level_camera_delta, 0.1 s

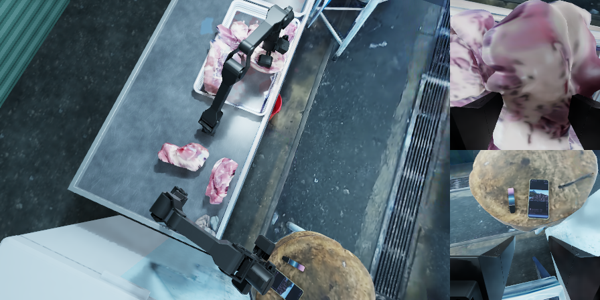R 127 854 -250, 46 83 -31, -56 0 -83, 46. L 193 942 642, 0 100 -2, -25 -2 -97, 66. Camera 1082, 0 98 20, 100 0 0

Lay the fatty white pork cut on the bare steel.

R500500500500500500501 L501490499502500498459
